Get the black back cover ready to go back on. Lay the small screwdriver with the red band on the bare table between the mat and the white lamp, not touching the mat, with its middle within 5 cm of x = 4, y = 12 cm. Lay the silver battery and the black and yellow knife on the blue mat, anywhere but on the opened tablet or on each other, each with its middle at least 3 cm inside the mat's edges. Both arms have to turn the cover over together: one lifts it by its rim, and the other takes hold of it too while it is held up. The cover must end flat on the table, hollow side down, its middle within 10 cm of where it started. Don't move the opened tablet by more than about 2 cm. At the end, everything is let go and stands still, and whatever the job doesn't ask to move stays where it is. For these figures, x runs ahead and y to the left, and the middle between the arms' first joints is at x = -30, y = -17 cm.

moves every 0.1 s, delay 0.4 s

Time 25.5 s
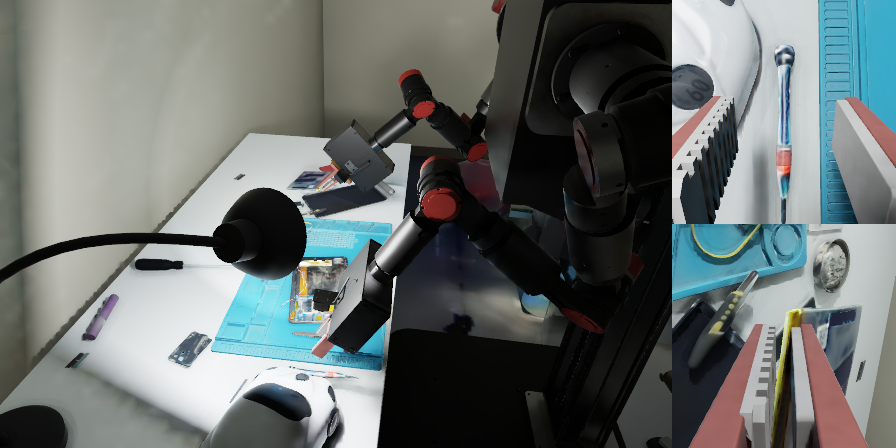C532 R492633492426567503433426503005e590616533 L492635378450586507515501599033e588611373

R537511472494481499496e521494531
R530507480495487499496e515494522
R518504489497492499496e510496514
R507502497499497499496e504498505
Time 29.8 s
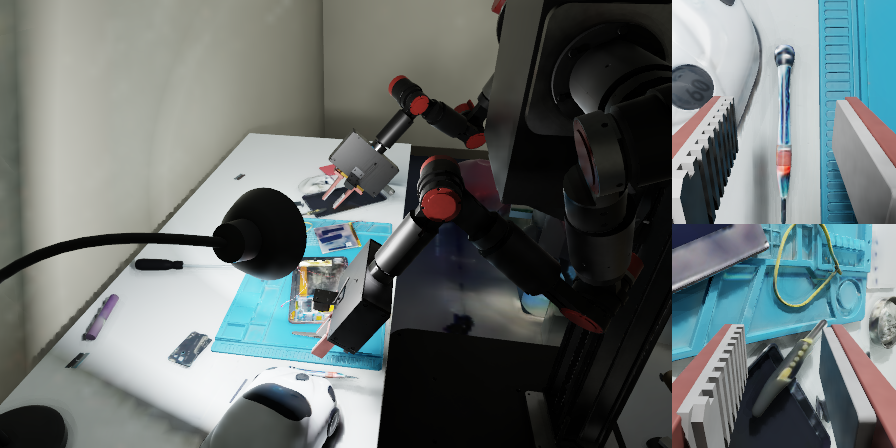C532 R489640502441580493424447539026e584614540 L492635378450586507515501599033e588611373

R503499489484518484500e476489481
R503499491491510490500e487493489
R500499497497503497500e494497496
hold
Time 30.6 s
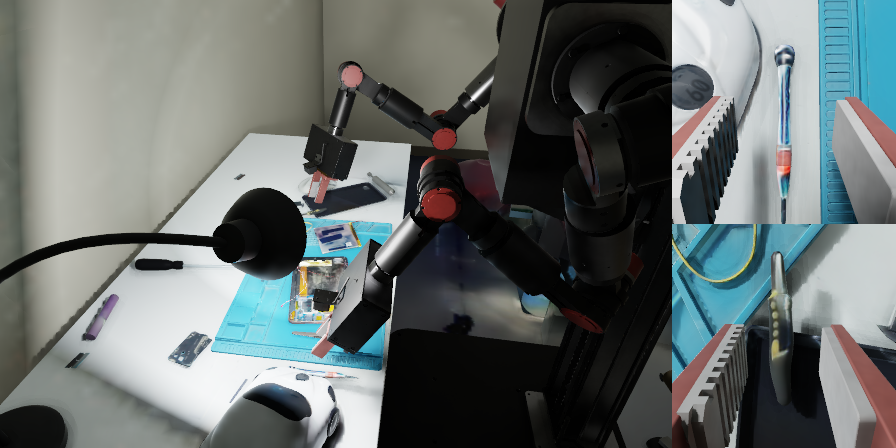C532 R486642503470594483446498584026e566608526 L492635378450586507515501599033e588611373

R500504499502500495500
R499507499504500494500
R498510499505500492500
R498509499504500493500
R499509499503500495500
R500509499502500497500
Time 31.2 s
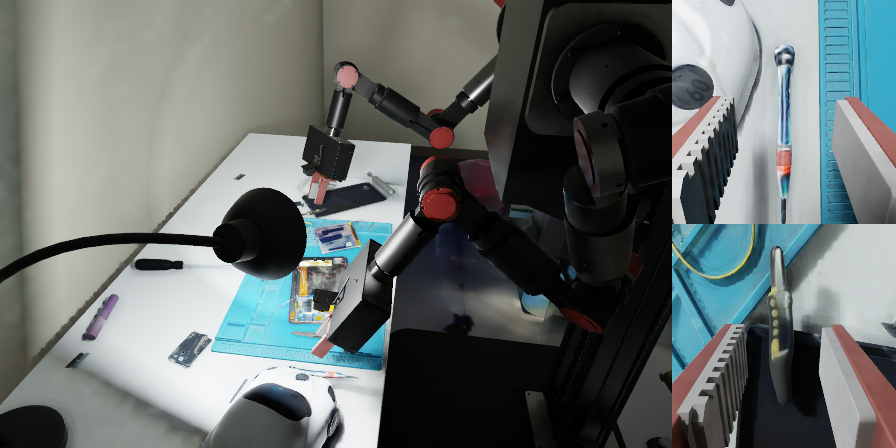C532 R486644503476596486447499585026e563606525 L492635378450586507515501599033e588611373

R500509499
R500509500
R499509500
R500505500500500499474
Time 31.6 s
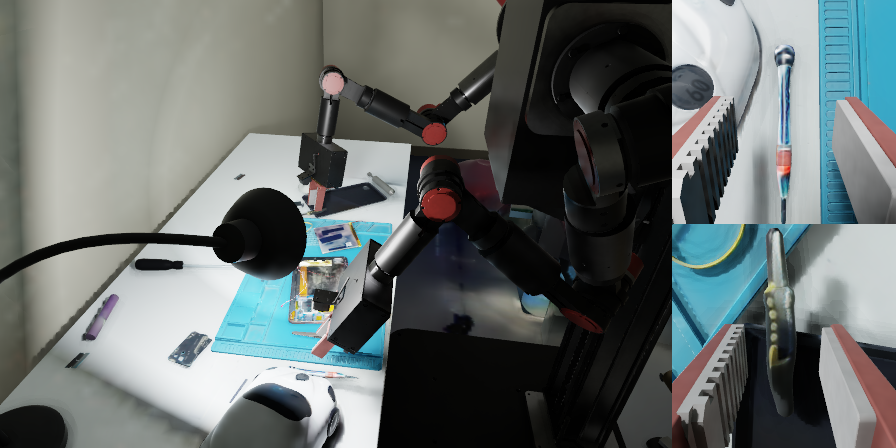C532 R486648503484598491446499584026e559604524 L492635378450586507515501599033e588611373

R500501500500500499474
R500500500500500500484
R500500501500500500489
R500500500500500500489
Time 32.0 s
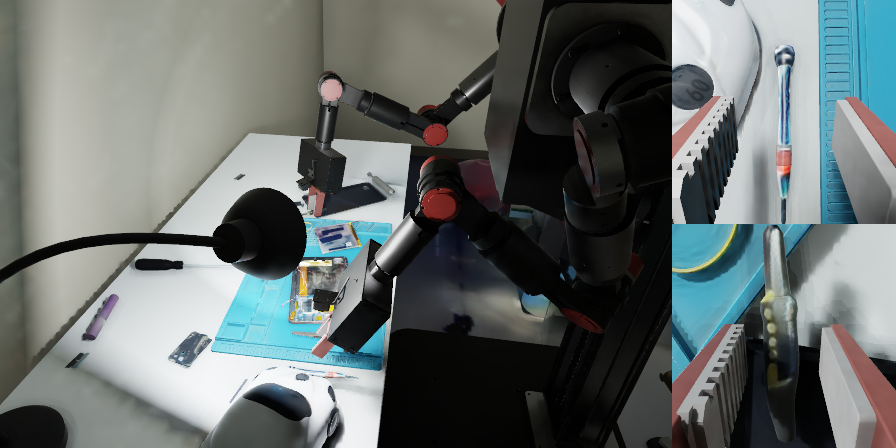C532 R486651502485598491447499585014e559604524 L492635378450586507515501599033e588611373

R500500500500500500489
R500490500
R500480500
R499464500
R499452500
R499471500
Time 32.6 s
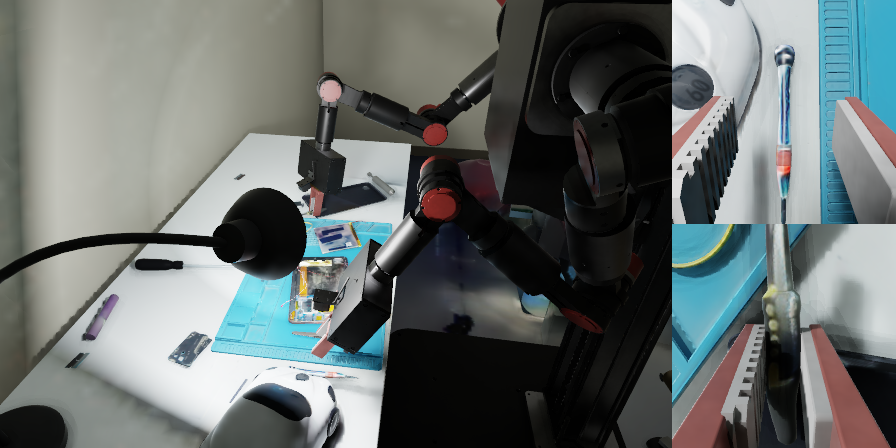C532 R486649503485599491446500584011e557603524 L492635378450586507515501599033e588611373

R500494500
hold
hold
hold
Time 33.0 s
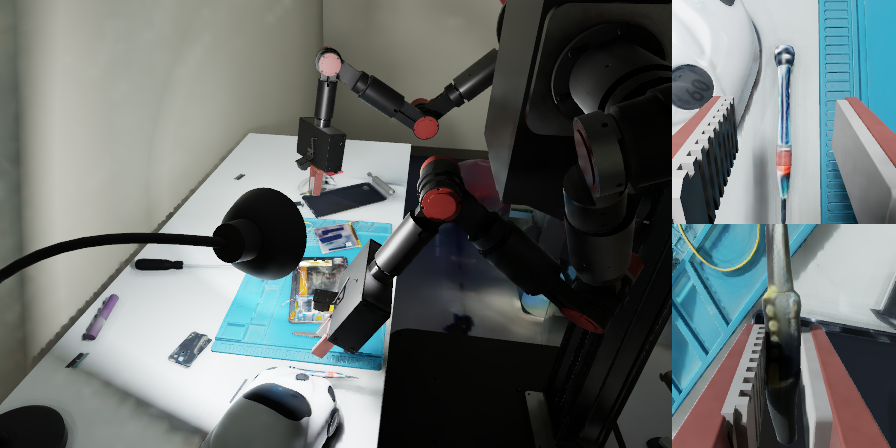C532 R486635503484598491446499584011e553600523 L492635378450586507515501599033e588611373

R506504484500493500490e504502493
R525513443501477499490e512507474
R548518401501462499490e522509454
R564513384500455500490e528507445
R565504394498458501490e528503449
R545498430498472501490e519499466
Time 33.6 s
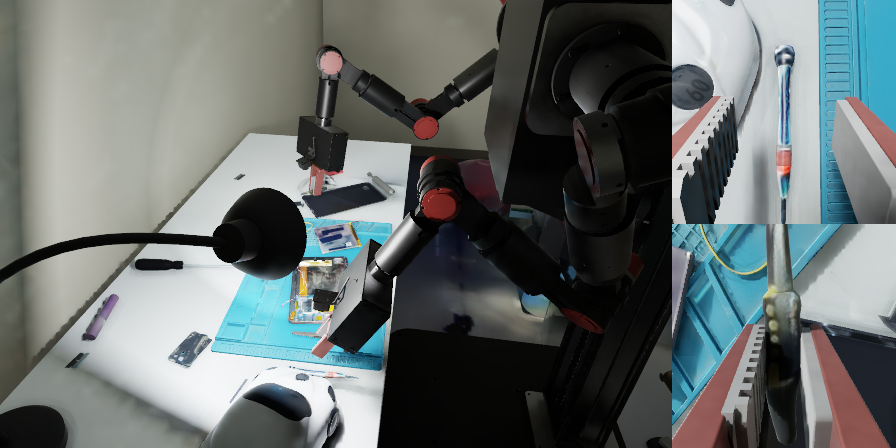C532 R490638492487599490434499575011e556600517 L492635378450586507515501599033e588611373

R518498473499490500490e507499487
R503499495
hold
hold
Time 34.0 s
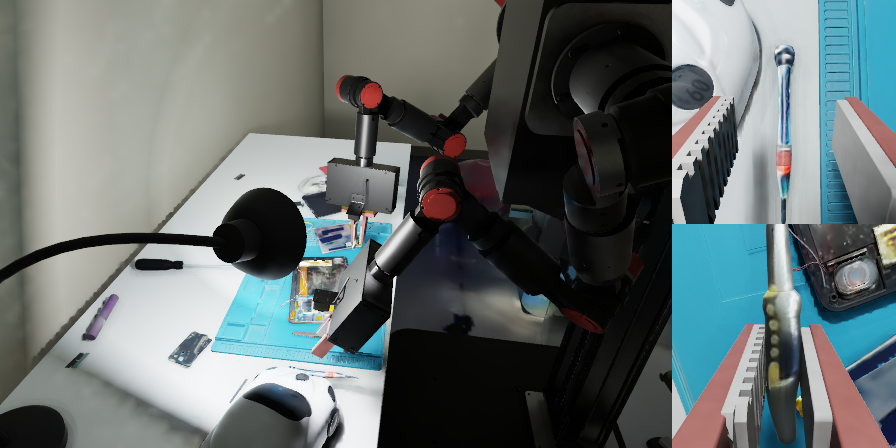C532 R515641451494598483404499526011e564603501 L492635378450586507515501599033e588611373

hold
R500503500
R500505500
R500508501
R500511501
R501512500
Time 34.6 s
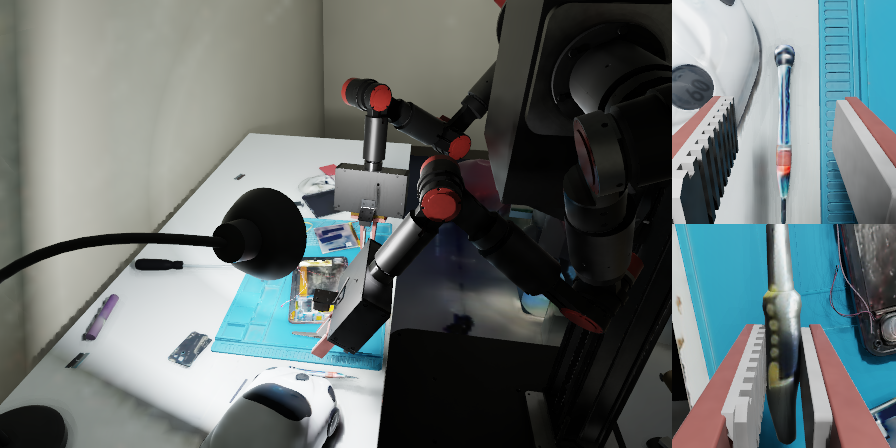C532 R515641449494598483403499525011e566603499 L492635378450586507515501599033e588611373

R501512500
R500511500
R500511500
R500509500
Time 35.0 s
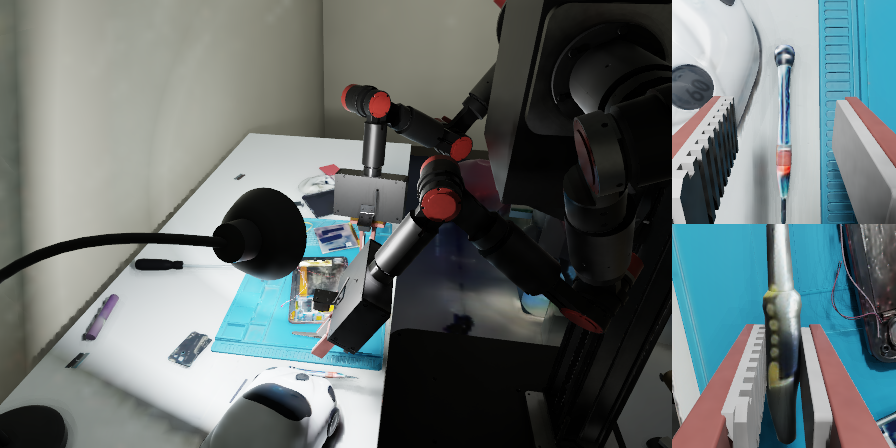C532 R515645450494598483403499526011e567604499 L492635378450586507515501599033e588611373

R500507501
R500504501500499501514
R500501500500499501513
R500500500500500500508
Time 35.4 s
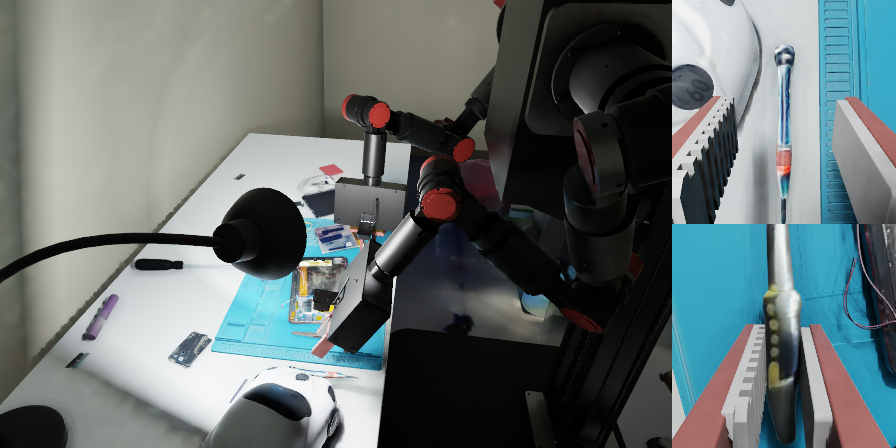C532 R515650450494598483403499526011e569605500 L492635378450586507515501599033e588611373

hold
R500490500
R500480500
R499464499
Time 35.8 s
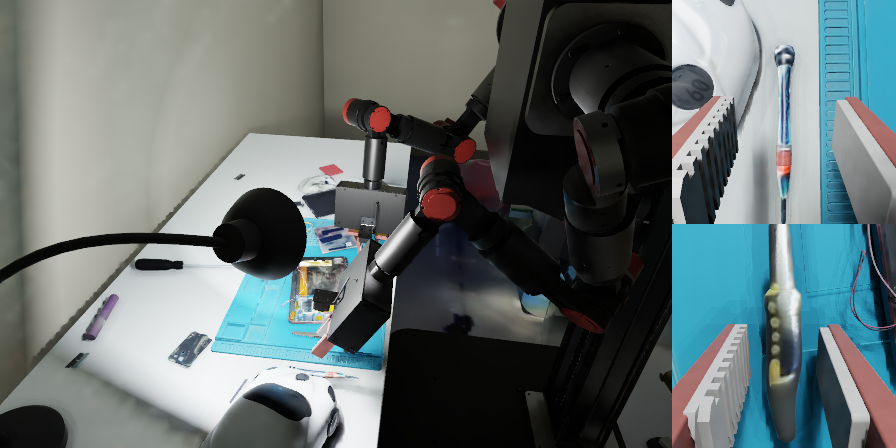C532 R516651450494598483403498525024e569605501 L492635378450586507515501599033e588611373

R500452499
R500470499
R499493500
hold
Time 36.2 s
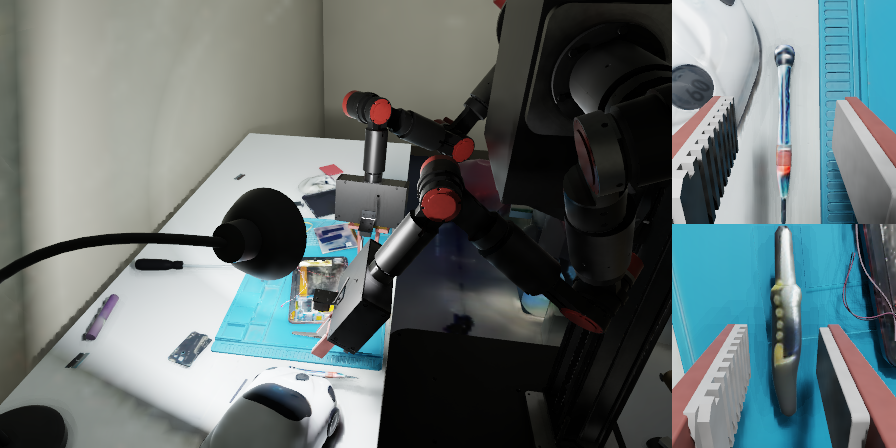C532 R516642450494598483403499525024e567604499 L492635378450586507515501599033e588611373

hold
R492504515502507499500e497501505
R475512554505524496500e492503520
R462518597508542493500e487505536
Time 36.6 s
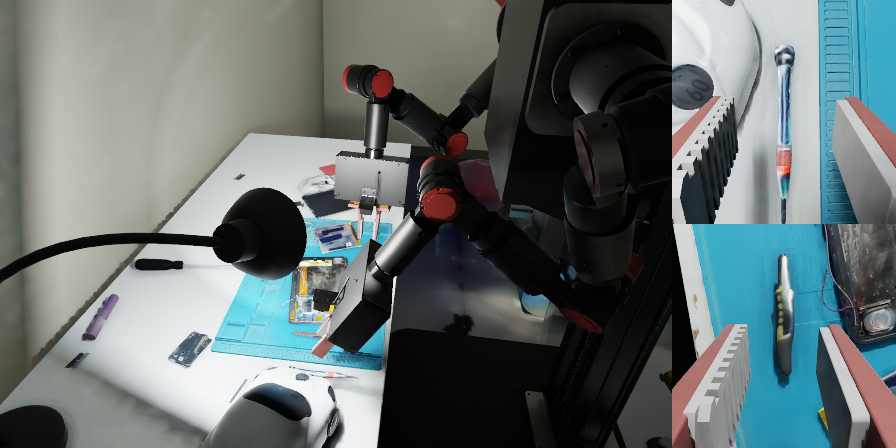C532 R515635451494598483404498527024e562601500 L492635378450586507515501599033e588611373

R463518620509550493500e487504545
R474512613508545495500e490503543
R487506578505530497500e494501530
R497502531502512499500e498500512
R500500506
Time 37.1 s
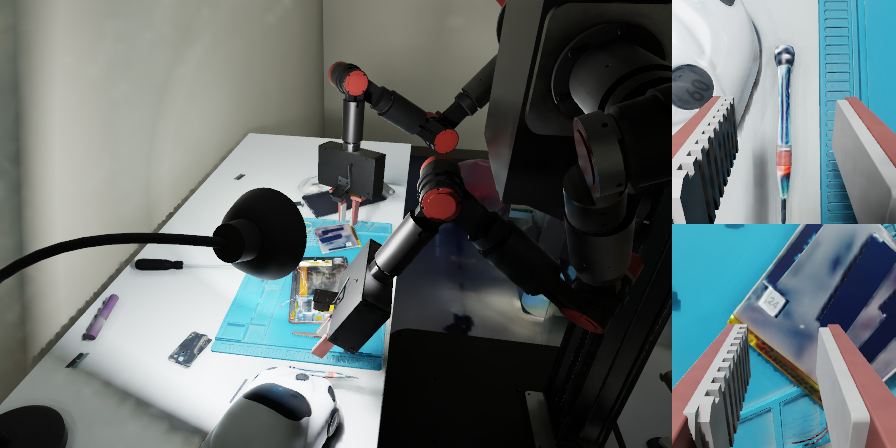C532 R502641485496600496430500572024e560602509 L492635378450586507515501599033e588611373

hold
hold
hold
R502510500e505504500
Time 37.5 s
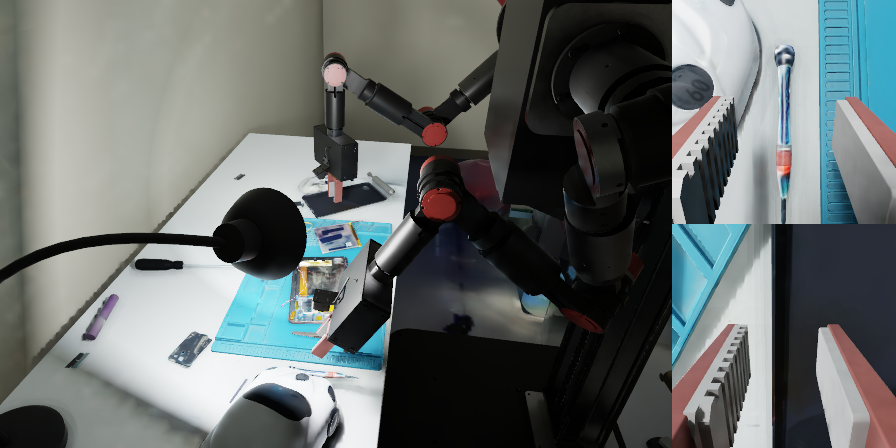C532 R499642505499600501452498588024e559603518 L492635378450586507515501599033e588611373

R507529500500501500500e516511500
R509533500e519512500
R506517500e510506500
R501503500
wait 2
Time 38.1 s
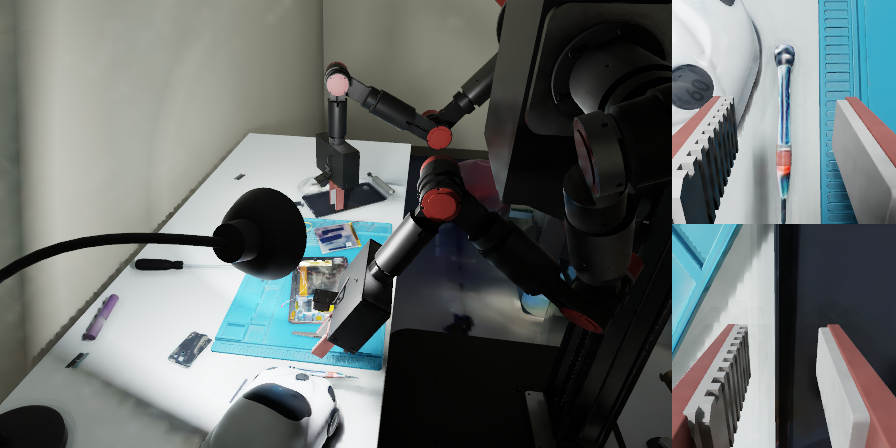C532 R502651505499600501453498588024e561605518 L492635378450586507515501599033e588611373

hold
R500501500
R500502500500501500500
R500503500
R500503500
R500503500
R500503500
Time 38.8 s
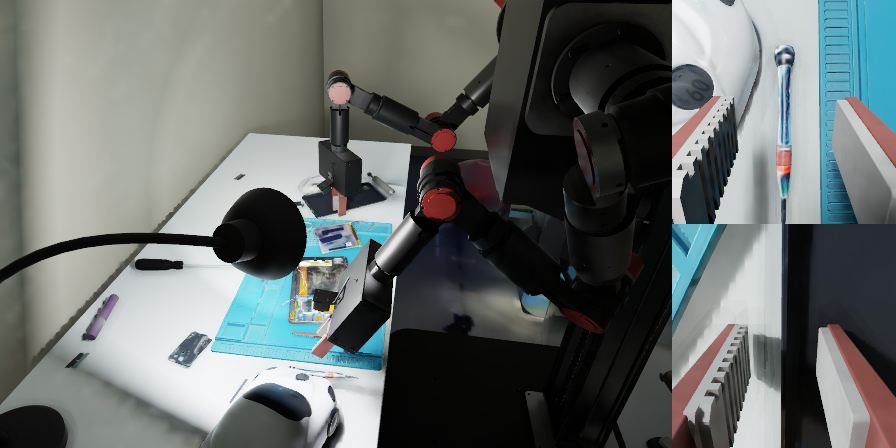C532 R502652505498600501453498589024e563606518 L492635378450586507515501599033e588611373

R500503500
R500503500
R500500500
R500500500
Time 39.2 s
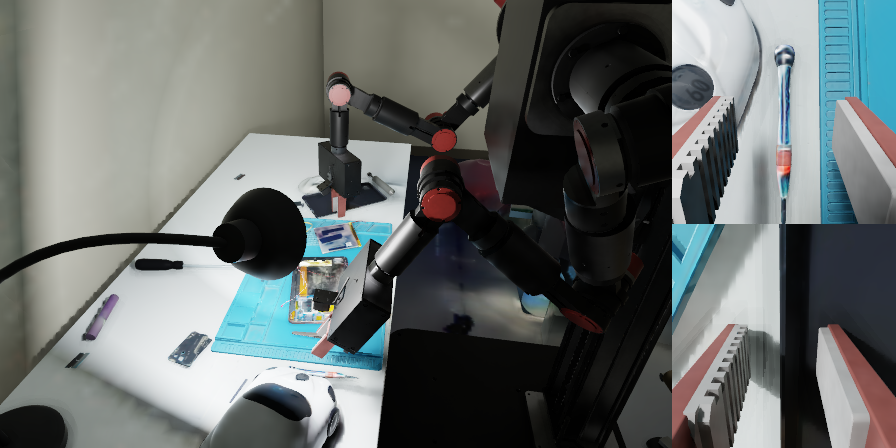C532 R501653505498600501454498589024e564606518 L492635378450586507515501599033e588611373

R501500500
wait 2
R500500500500500500476
R500500500500500500476
R500500500500500500486
hold
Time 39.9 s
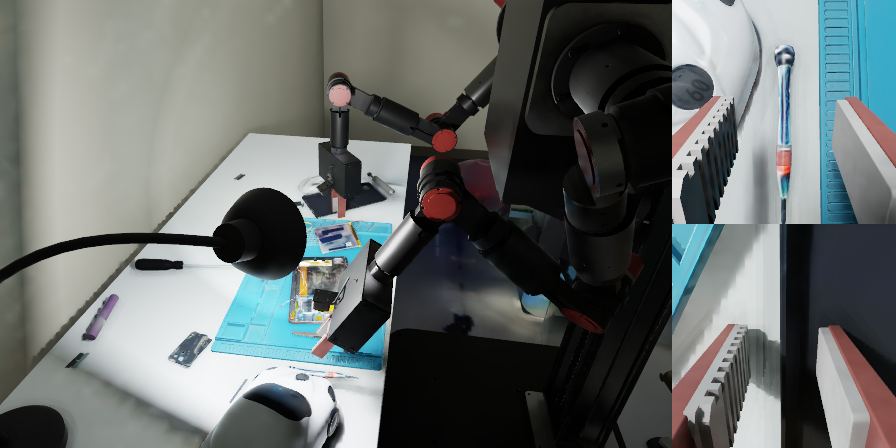C532 R501653505498600501454498589024e564606518 L492635378450586507515501599033e588611373

hold
hold
hold
hold
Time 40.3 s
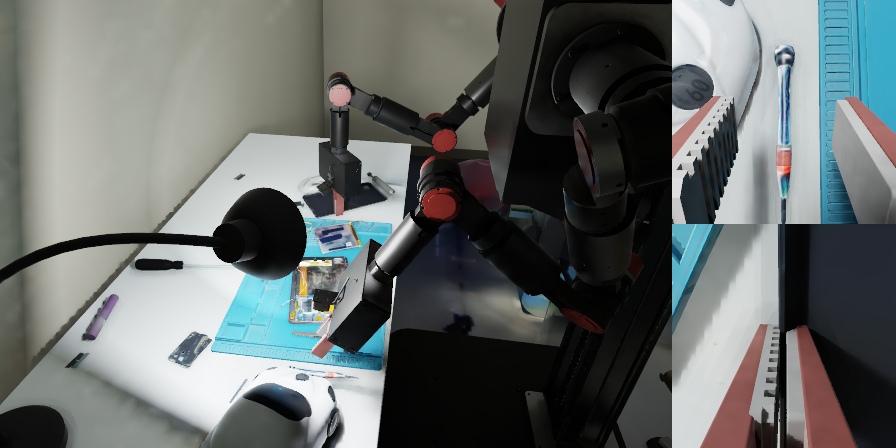C532 R502653505499600501454498589002e563606518 L492635378450586507515501599033e588611373

R500490500
R500479500
R500464500
R500452500
R498470500
R499493500
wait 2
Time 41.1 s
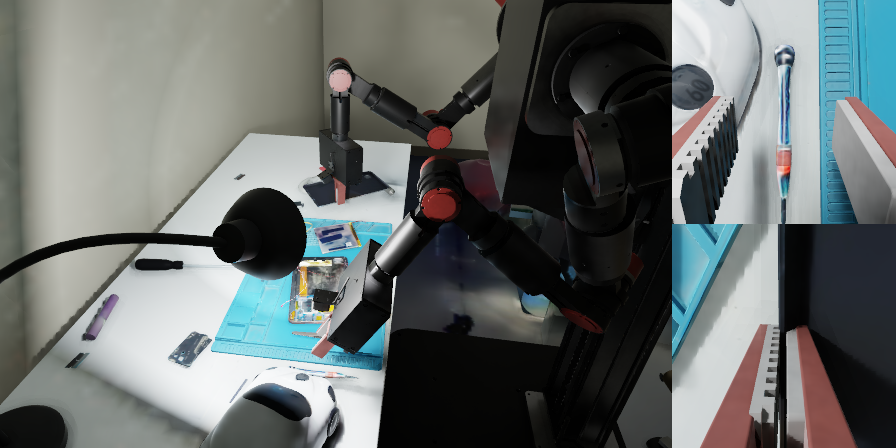C532 R502639505499600501454498589002e560604518 L492635378450586507515501599033e588611373

R491496499500503505498e501500499
R468485495499510518498e504503498
R446467491496517532498e508505496
R437445487492520540498e511506494
R444430486488519541498e511506494
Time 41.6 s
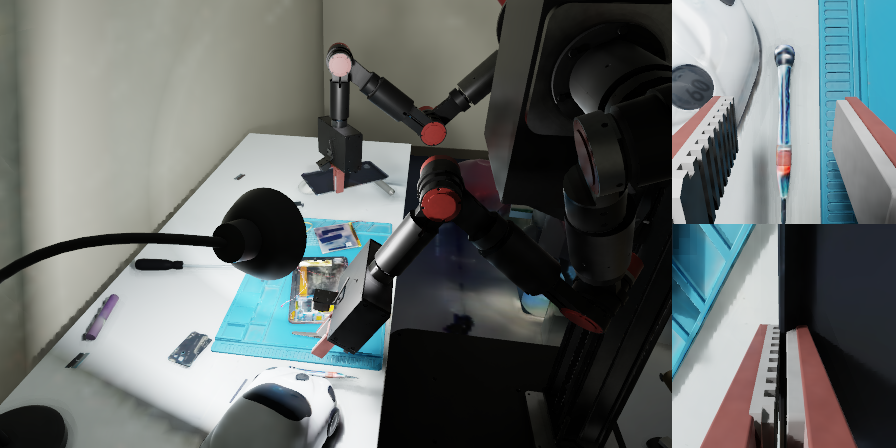C532 R500637505496600501455497589002e558602518 L492635378450586507515501599033e588611373

R460430487486515535498e510506495
R478451492490509522498e506503497
R493482497496503508498e503501499
R499497499
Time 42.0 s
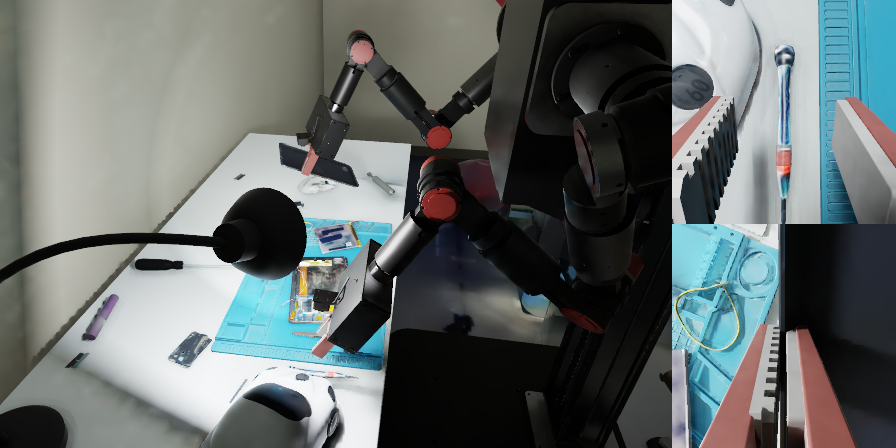C532 R475615500443582499487492599002e560604516 L492635378450586507515501599033e588611373

hold
hold
hold
L499500502e500500501
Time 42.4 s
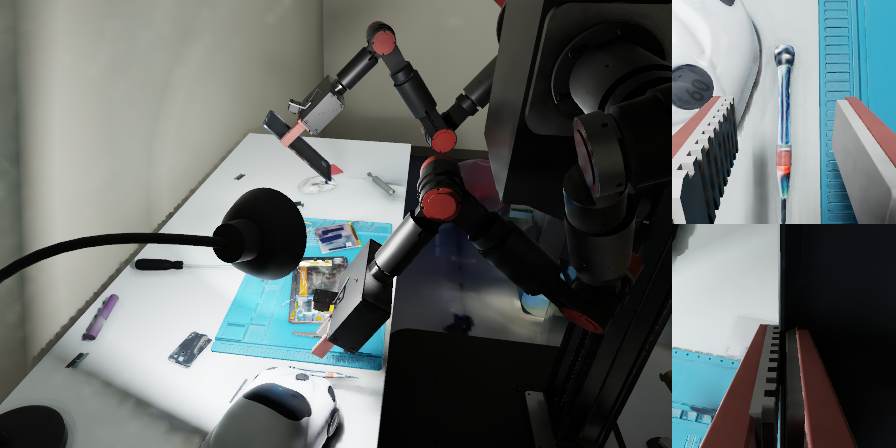C532 R470603498429570497496499600002e563605515 L492635378450586507515501599033e588611373

L497501508500503500500e498500501
L495503517501506500500e496501501
L492504526502509501500e495501500
L490505533503512501500e493501501
L490506540504515501500e490501502
L491507548505517501500e489501502
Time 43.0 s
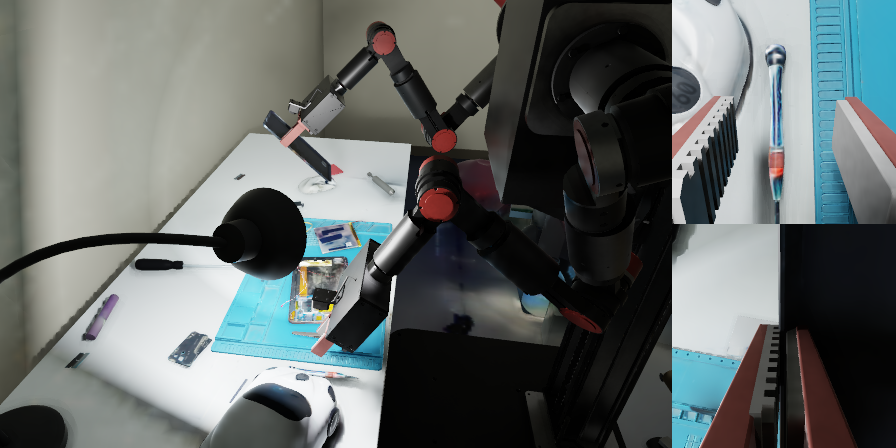C532 R470603498429570497496499600002e563605515 L491636382451586509519500598033e587611373

L493508552506517501500e488501502
L495508556507518500500e486501502
L498508560509519500500e484501503
L500506561510519500500e484500502
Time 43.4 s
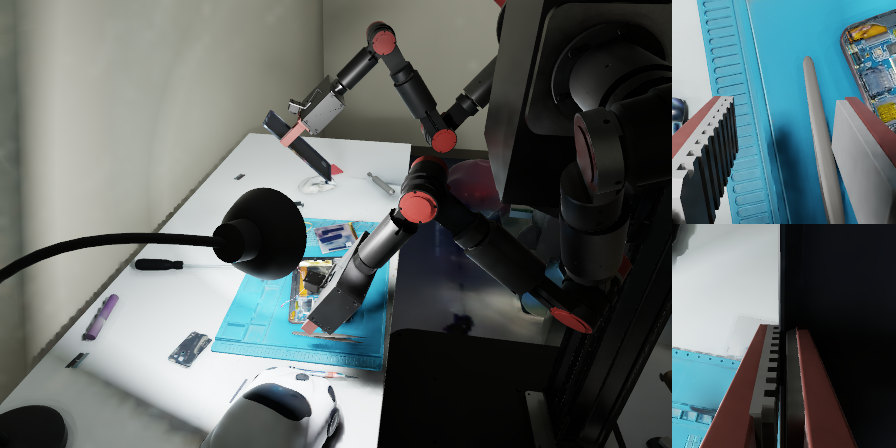C532 R470603498429570497496499600002e563605515 L487639402454584527543495590033e583612373

L504505561511519499500e482500503
L507503561513518499500e482499503
L509500559514517498500e482499503
L510497557515516498500e481498504
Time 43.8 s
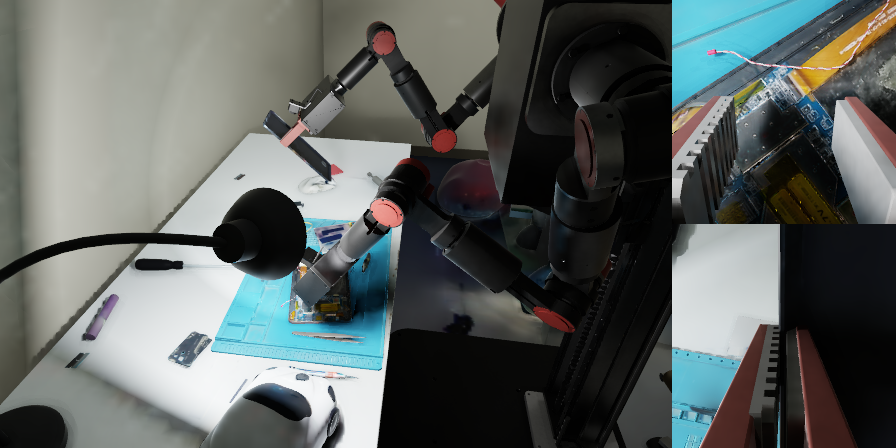C532 R470603498429570497496499600002e563605515 L487642425463580547565485575033e577612374

L510494553515513497500e482498503
L510490549516511496500e482498503
L509487546517510496500e482497503
L506484540517507495500e482497503
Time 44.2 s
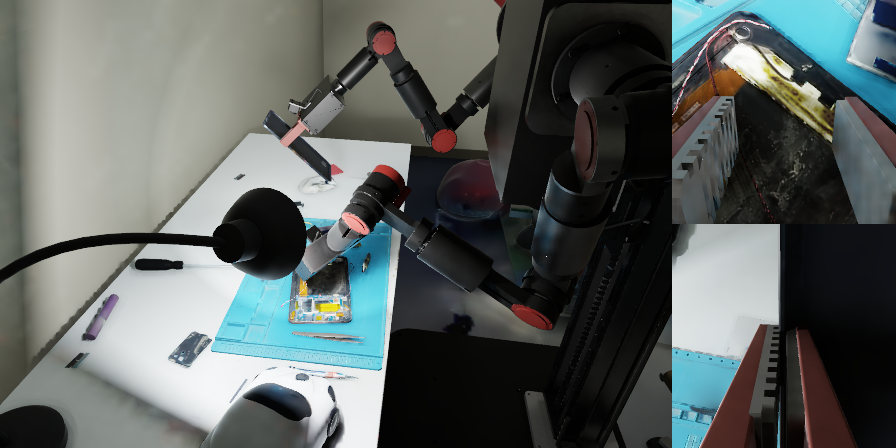C532 R470603498429570497496499600002e563605515 L491643454483567573582468548033e569611376

L504481536517505494500e483496503
L500479531517503494500e484496503
L498479527516502494500e484496503
L495479523515500494500e485495503
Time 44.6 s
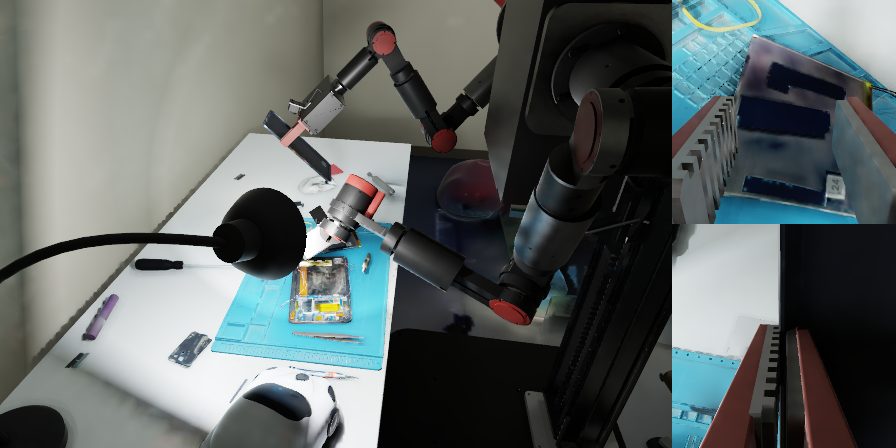C532 R470603498429570497496499600002e563605515 L495638471497549587585455529033e562610377

L491479519514499494500e486495503
L489481515512498494500e487495502
L488482512510497494500e489496502
L488485509509497495500e491496502
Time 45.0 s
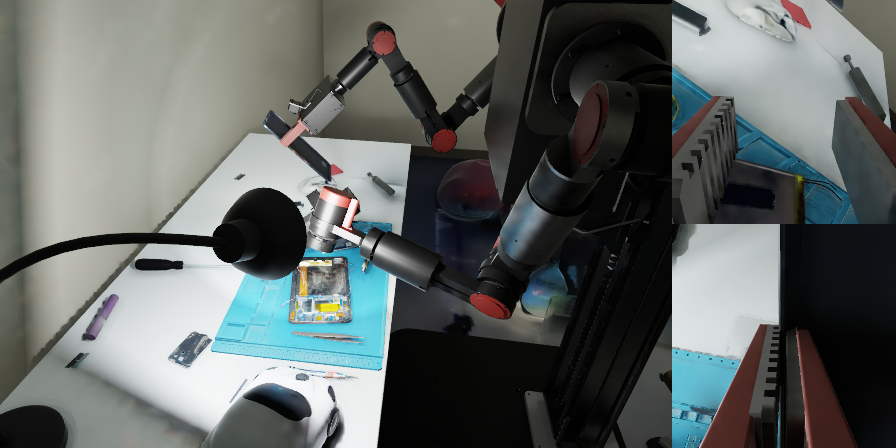C532 R470603498429570497496499600002e563605515 L494629483503527596581443514033e555609378

L489487507508497496500e492497501
L491490505506497496500e494498501
L493493503504498497500e496498501
L496496502502499498500e497499501
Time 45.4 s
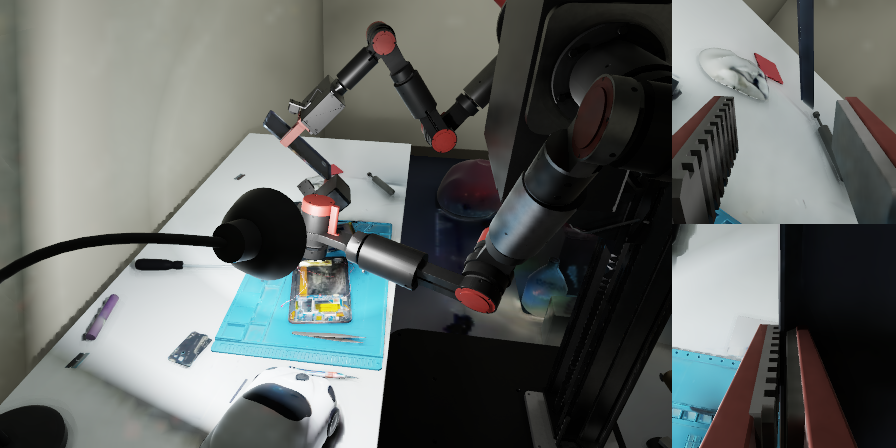C532 R470603498429570497496499600002e563605515 L489622488501511599575434506033e551607379

L498498500e498499500
hold
hold
hold
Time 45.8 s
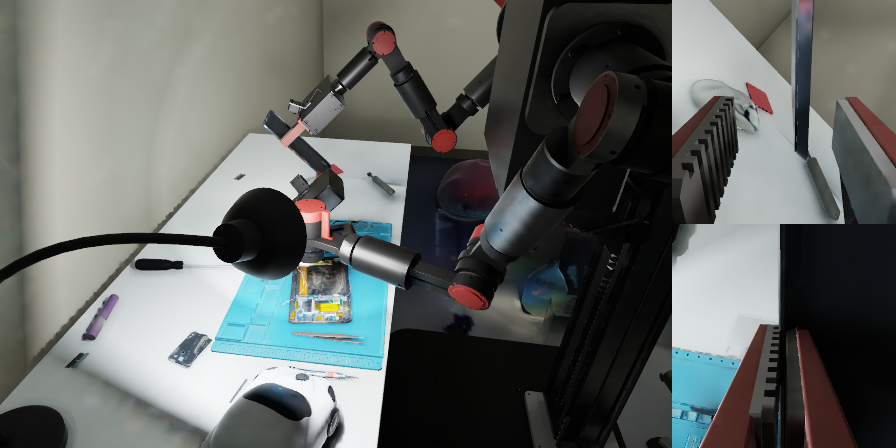C532 R470603498429570497496499600002e563605515 L486619490498504600572431505033e548606380

hold
L501499512e497496507
L504497534e493487519
L506495537e493485521
L503495518e497493510
L500499504
L500500500
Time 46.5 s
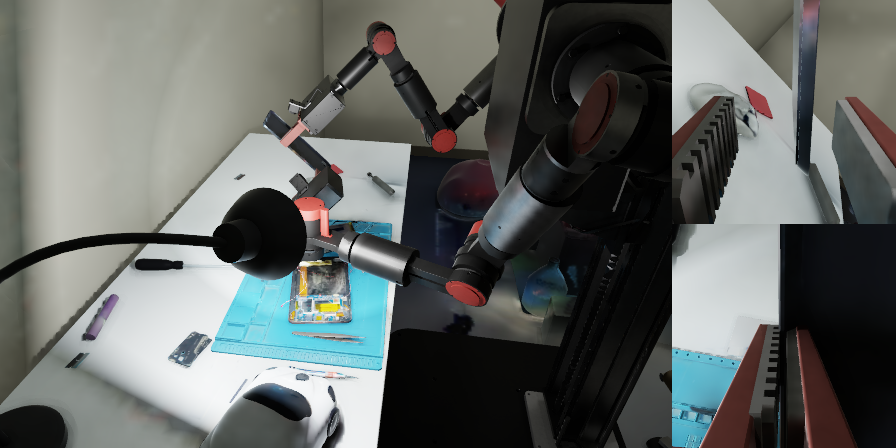C532 R470603498429570497496499600002e563605515 L487618498498504600572430504033e547604382

hold
hold
hold
hold
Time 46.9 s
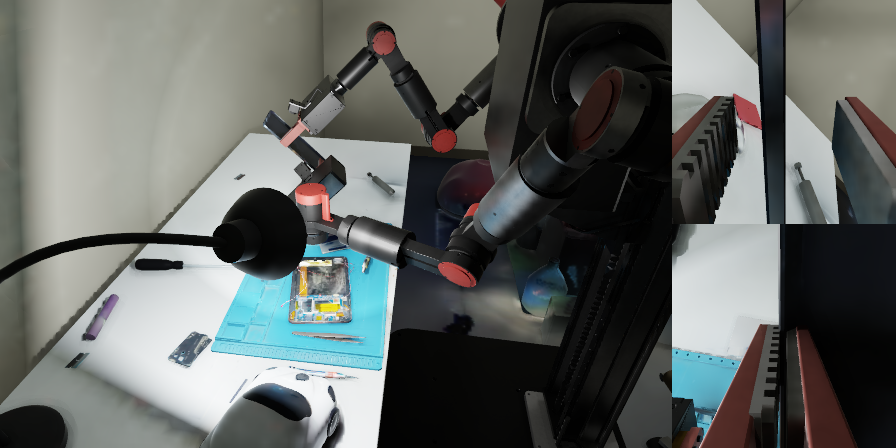C532 R470603498429570497496499600002e563605515 L487617502498504600572431504033e546601386

L500500500500500500468
L500500500500500500468
L500500500500500500478
L500500500500500500490
L500500500500500500494
L500500500500500501495
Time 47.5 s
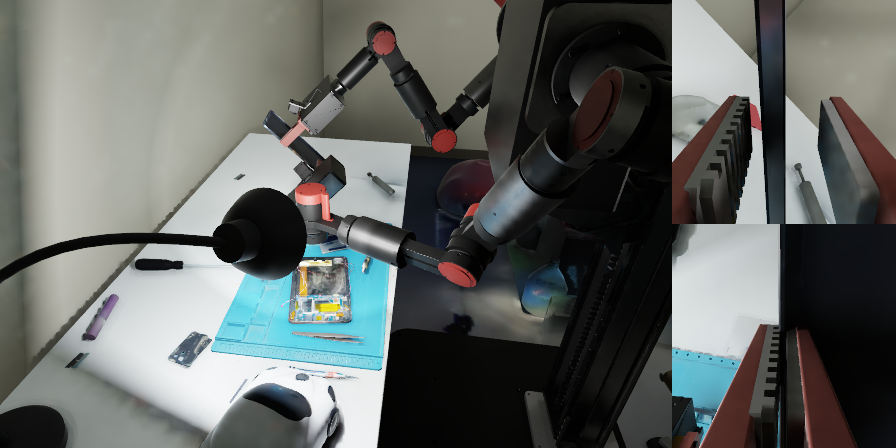C532 R470603497429570497496500600002e563605515 L487617501497504600572431505011e546601386

L500500500500500501495
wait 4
R500500500500500500524
R500500501500500500524
R500500500500500500517
R500500500500500500505
hold
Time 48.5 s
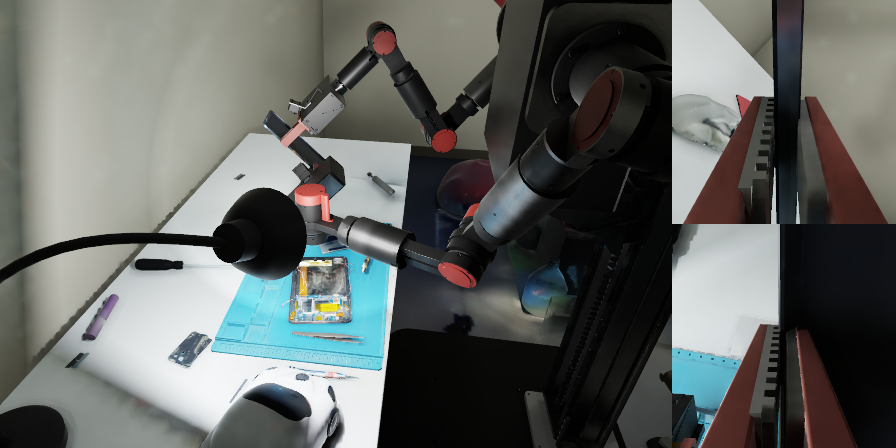C532 R470602497428570497495500600009e563605515 L487617501497504600572431505007e546601386

hold
hold
hold
hold
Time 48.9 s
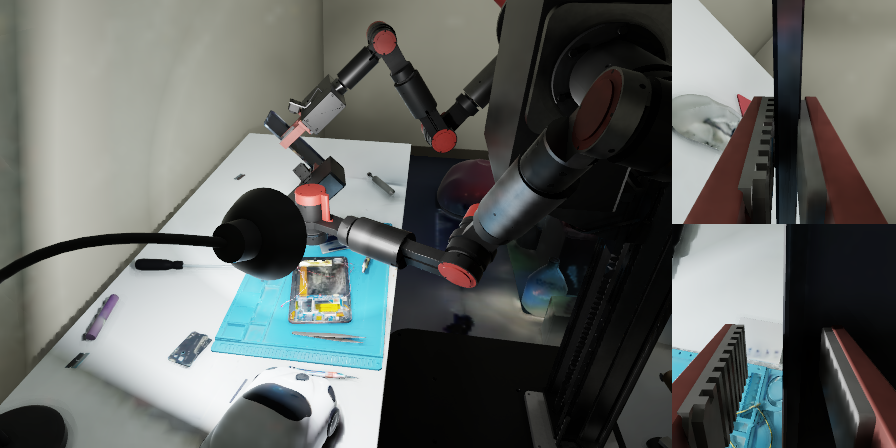C532 R470602497428570497495500600026e563605514 L487617501497504600572431505007e546601386

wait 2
R503490492498498502500e501500497
R511465473493493508500e502499490
R523439455488487515500e503498483
R533427452486485518500e504497480
R536433461488487517500e503497482
R526455476493491512500e502498488
R511483491497496505500e501499495
R502498499
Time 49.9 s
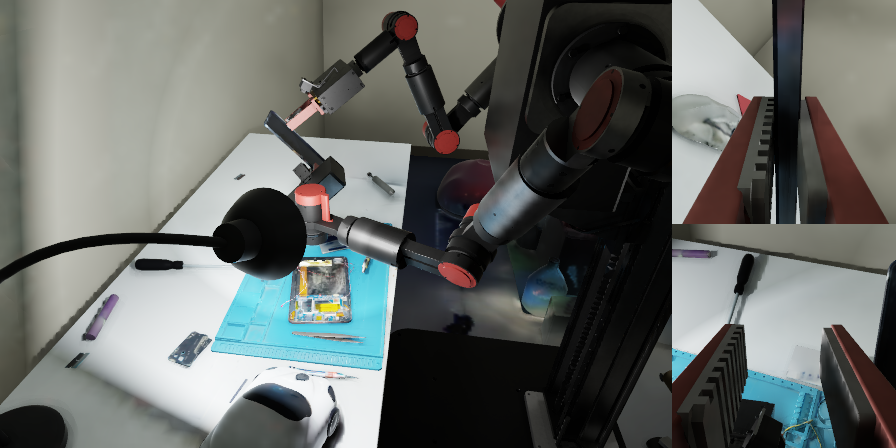C532 R478579481419553475478512597026e564605510 L487617501497504600572431505007e546601386

hold
hold
hold
Le500500500
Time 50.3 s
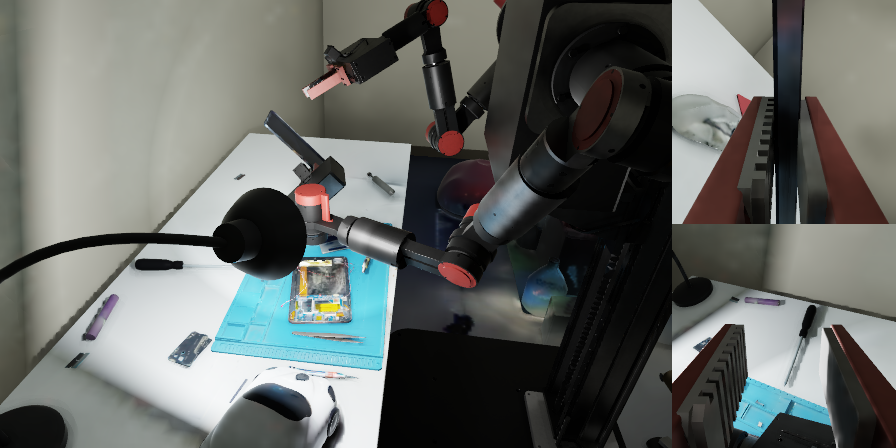C532 R485568475416542465469516594026e564604506 L487617501497504600572431505007e546601386

L501500501499501504494e500500500
L503501502498502509494e498500499
L504502502498502512494e498500498
L505502503498503516494e497500499
L506503504497504520494e495499498
L506503504496505522494e495499498
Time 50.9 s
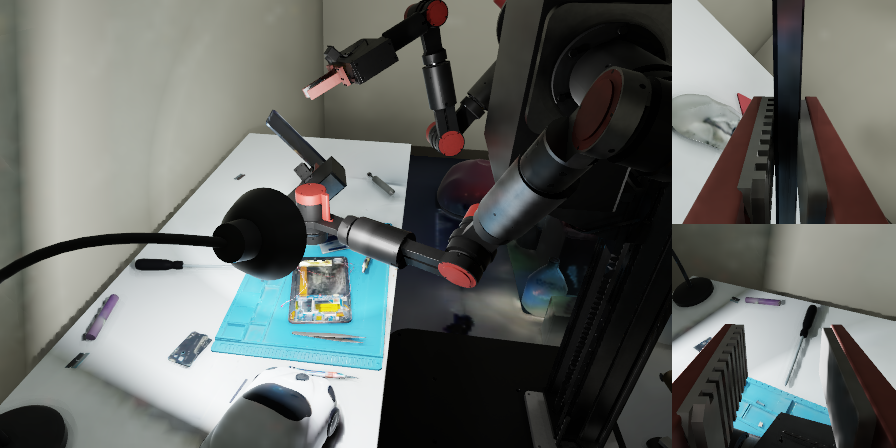C532 R485568475416542465469516594026e565604506 L488617502499505600576436504007e546601385

L507504504496506525494e494499498
L507504504497506527494e494499498
L508505504497507529494e494499498
L508506504497508531494e493499498
